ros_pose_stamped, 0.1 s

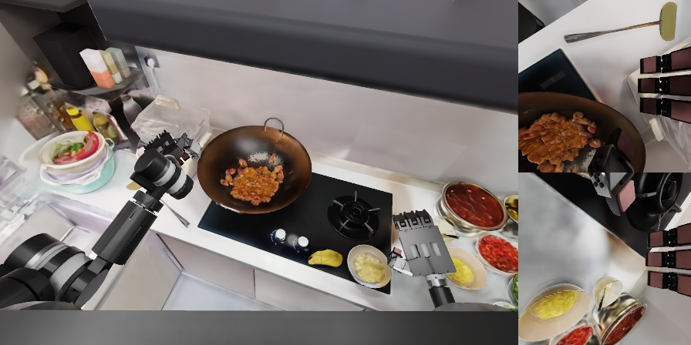R 454 -498 109, 61 54 -58, 71 -70 9, 73, tips -27 91 162, -12 165 190, -17 189 166, -15 209 138. L 733 262 233, 83 -50 -24, -22 -69 69, 62, tips -23 -98 158, -19 -162 173, -27 -182 148, -26 -201 120. Base. Camera 112 -1 937, 62 0 -79, 0 -100 0
right_pose: {position: {x: 0.4545, y: -0.4983, z: 0.1090}, orientation: {x: -0.811, y: -0.361, z: -0.438, w: 0.138}}
right_gripper: {position: 0.0729}
right_thumb: {thumb_x: -0.0268, thumb_y: 0.0906, thumb_z: 0.1625}
right_index: {index_x: -0.0119, index_y: 0.1654, index_z: 0.1900}
right_middle: {middle_x: -0.0173, middle_y: 0.1891, middle_z: 0.1660}
right_ring: {ring_x: -0.0149, ring_y: 0.2087, ring_z: 0.1379}
left_pose: {position: {x: 0.7332, y: 0.2618, z: 0.2334}, orientation: {x: 0.780, y: 0.097, z: 0.486, w: 0.381}}
left_gripper: {position: 0.0618}
left_thumb: {thumb_x: -0.0230, thumb_y: -0.0979, thumb_z: 0.1583}
left_index: {index_x: -0.0193, index_y: -0.1619, index_z: 0.1733}
left_middle: {middle_x: -0.0268, middle_y: -0.1825, middle_z: 0.1480}
left_ring: {ring_x: -0.0260, ring_y: -0.2008, ring_z: 0.1197}
base: {forward: 0.0000, left: 0.0000, turn_left: 0.000}

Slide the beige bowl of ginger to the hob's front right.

right_pose: {position: {x: 0.4217, y: -0.5919, z: 0.1038}, orientation: {x: -0.850, y: -0.277, z: -0.441, w: 0.082}}
right_gripper: {position: 0.0723}
right_thumb: {thumb_x: -0.0262, thumb_y: 0.0907, thumb_z: 0.1626}
right_middle: {middle_x: -0.0165, middle_y: 0.1898, middle_z: 0.1666}
left_pose: {position: {x: 0.7332, y: 0.2617, z: 0.2333}, orientation: {x: 0.781, y: 0.096, z: 0.486, w: 0.381}}
left_gripper: {position: 0.0615}
left_thumb: {thumb_x: -0.0226, thumb_y: -0.0980, thumb_z: 0.1583}
left_index: {index_x: -0.0193, index_y: -0.1617, index_z: 0.1732}
left_middle: {middle_x: -0.0269, middle_y: -0.1822, middle_z: 0.1477}
left_ring: {ring_x: -0.0262, ring_y: -0.2005, ring_z: 0.1195}
